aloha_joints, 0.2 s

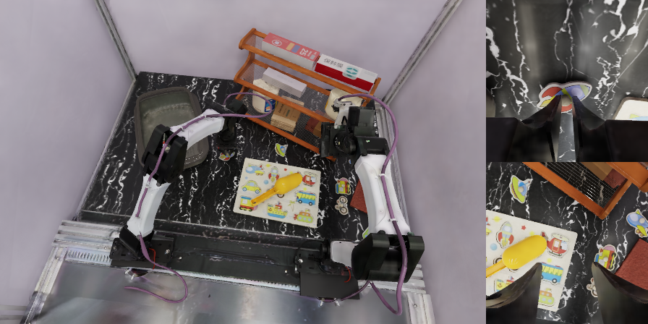R joints 0 73 68 -45 -6 -6, 320 -289 213, 63 11 -77, 15 -99 -2, 53. L joints -33 134 109 -54 -7 -33, 396 58 26, 23 1 -97, 2 -100 0, 13. Camera -165 -34 975, 48 3 -88, 6 -100 1
[-0.570, 2.345, 1.899, -0.942, -0.121, -0.572, 0.15, -0.002, 1.273, 1.179, -0.792, -0.110, -0.103, 0.62]

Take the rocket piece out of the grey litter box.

[-0.570, 2.355, 1.911, -0.944, -0.138, -0.576, 0.00, -0.002, 1.273, 1.179, -0.792, -0.110, -0.103, 0.61]
